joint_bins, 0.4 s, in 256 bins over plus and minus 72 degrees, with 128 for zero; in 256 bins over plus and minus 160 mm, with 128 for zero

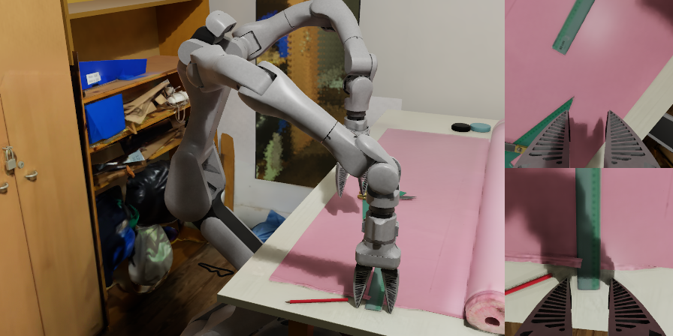R joints 36 -55 -147 -67 31 -2 56, 382 -488 15, 0 -1 -100, 100 -8 0, 68. L joints -49 6 129 -93 -129 58 4, 281 2 105, 0 0 -100, -90 -44 0, 65. Base. Camera 389 -1768 820, -22 91 -34, 97 24 0

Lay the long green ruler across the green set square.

127 128 128 129 129 129 129 56 128 128 128 128 128 128 128 140 128 128 128
